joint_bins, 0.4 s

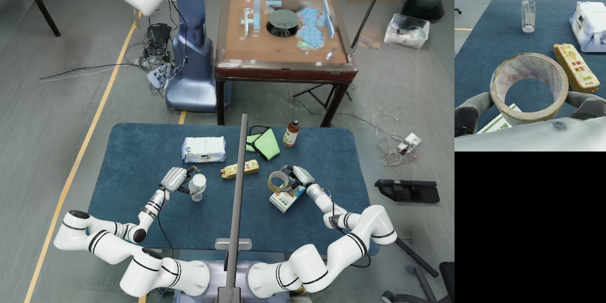R joints 33 -64 14 -90 -79 38 39, 430 -246 164, -3 82 -57, 100 5 1, 84, tips -6 79 140, -10 150 145, -19 82 91, -37 86 78, -52 84 64. L joints -29 -61 -11 -121 75 64 10, 366 142 278, 12 -74 -66, 98 -1 19, 59, tips -34 84 131, -33 133 157, -7 83 92, 3 93 75, 22 93 73. Camera -99 -2 1331, 51 1 -86, 2 -100 0

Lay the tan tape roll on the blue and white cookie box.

124 110 112 186 83 143 189 152 128 128 128 128 128 128 128 128 128 128 128 128 128 128 128 130 101 134 167 142 128 114 154 128 128 128 128 128 128 128 128 128 128 128 128 128 128 128
